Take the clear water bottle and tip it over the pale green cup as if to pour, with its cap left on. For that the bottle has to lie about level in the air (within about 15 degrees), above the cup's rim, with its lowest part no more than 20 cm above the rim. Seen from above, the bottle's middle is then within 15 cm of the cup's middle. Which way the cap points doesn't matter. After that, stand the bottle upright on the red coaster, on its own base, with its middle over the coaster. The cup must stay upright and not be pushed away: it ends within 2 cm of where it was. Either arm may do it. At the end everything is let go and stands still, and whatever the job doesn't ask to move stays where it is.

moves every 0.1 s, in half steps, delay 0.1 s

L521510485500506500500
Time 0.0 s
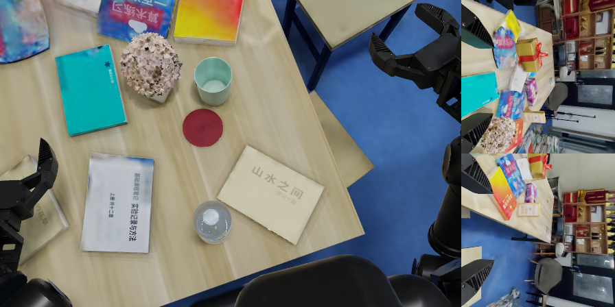C577 R569688358449525582585499553094e597718243 L411690307497525597600501503095e453720197

L544518470503512499500
L552526456503516499500
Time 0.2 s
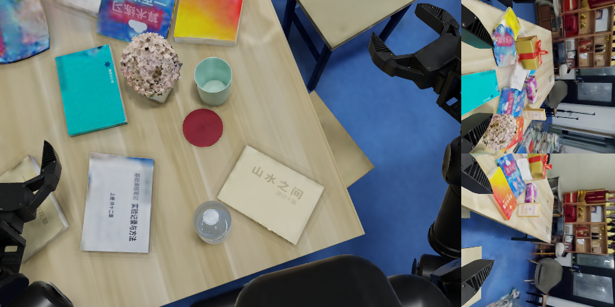C577 R569688358449525582585499553094e597718243 L414691305500524597600501500095e455720194

L551530451503516499500e531492413
L547530450501514498500e526484405
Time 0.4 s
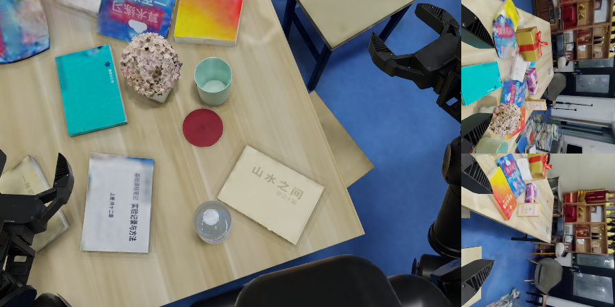C577 R569688358449525582585499553094e597718243 L420692301506523597600501493095e460720187

L526524465498508499500
L528520466500508500500
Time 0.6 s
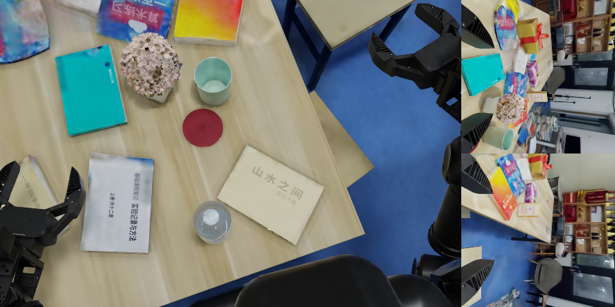C577 R569688358449525582585499553094e597718243 L424695297511522597599500489095e462719179

L543520456503514499500
L548528448501514498500e522462405
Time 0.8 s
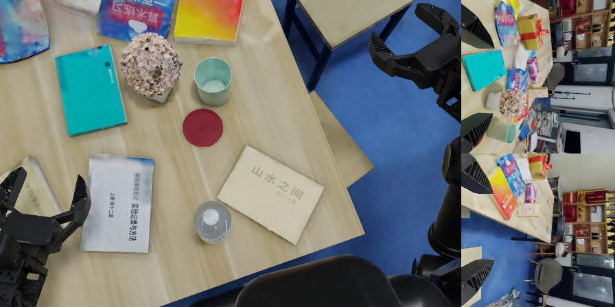C577 R569688358449525582585499553094e597718243 L428696294515521597599500485095e465717174

L526520465500508500500e496464421
L527526463497508501500
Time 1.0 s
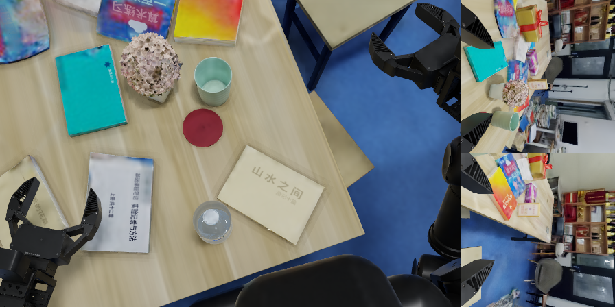C577 R569688358449525582585499553094e597718243 L432698290519520596598500480095e467714166

L541526456501512498500
L548530448501514498500e523448423
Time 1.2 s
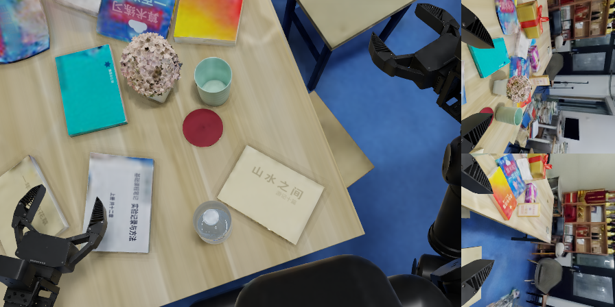C577 R569688358449525582585499553094e597718243 L436700286523519595597501476095e468711160

L526522465499508497500e493452435
L531528465496508499500
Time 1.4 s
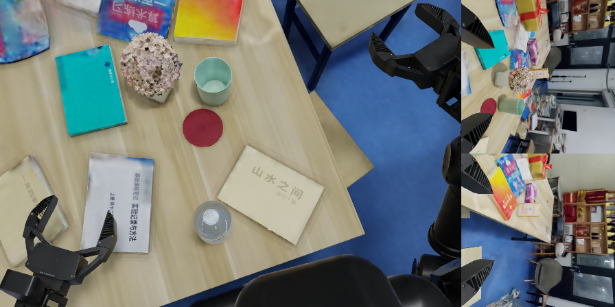C577 R569688358449525582585499553094e597718243 L440702282527518595596500472095e470707154

L544526457500512500500
L554532450501514498500e514442441
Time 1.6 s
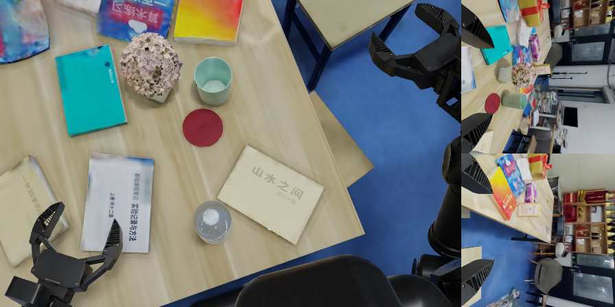C577 R569688358449525582585499553094e597718243 L444703278530518594595501469095e471703148

L531522469499508497500e487448450
L536526469497508497500
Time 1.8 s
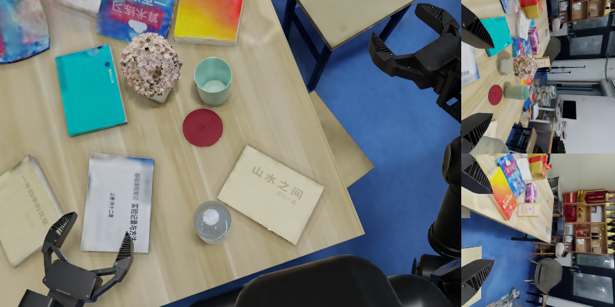C577 R569688358449525582585499553094e597718243 L448705274534517592594500465095e472698144

L549524463501512498500
L557532458501512498500e501446460
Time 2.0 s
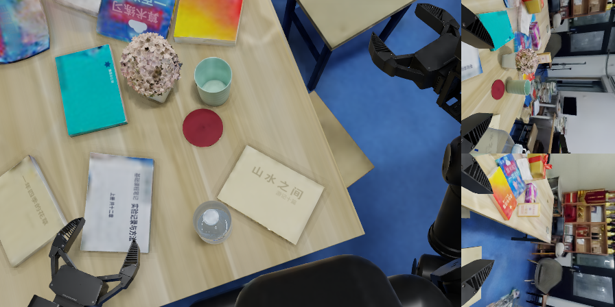C577 R569688358449525582585499553094e597718243 L452707271538517591592500462095e472694140

L534522473501506498500e473450464
L542526474499508497500
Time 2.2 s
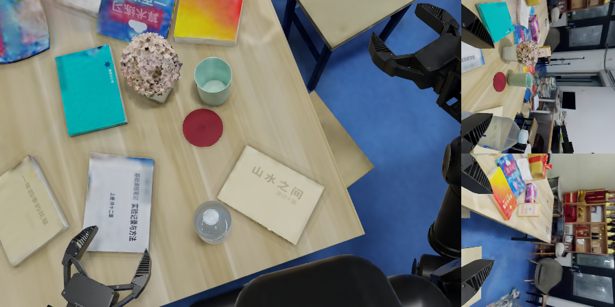C577 R569688358449525582585499553094e597718243 L457709268541515590591501459095e472690137

L554528472501510498500
L564532467499512497500e485462477
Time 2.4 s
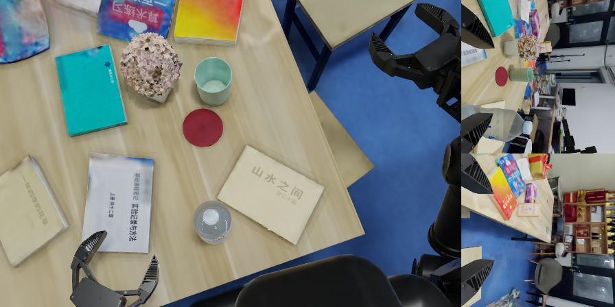C577 R569688358449525582585499553094e597718243 L461711265543515589590501456095e471686134

L540522479499508497500e461462479
L546524481498508499500
